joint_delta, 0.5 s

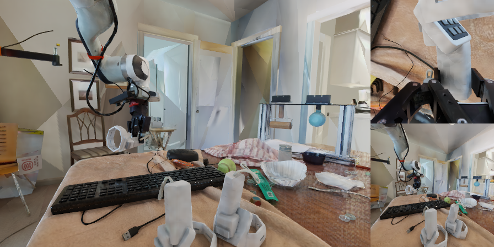R joints 26 38 8 -88 -13 110 34, 553 314 102, -14 -24 -96, -11 97 -23, 44. Camera 186 -389 246, 65 75 -9, 76 -65 2

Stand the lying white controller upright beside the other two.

R582359426297379513787460
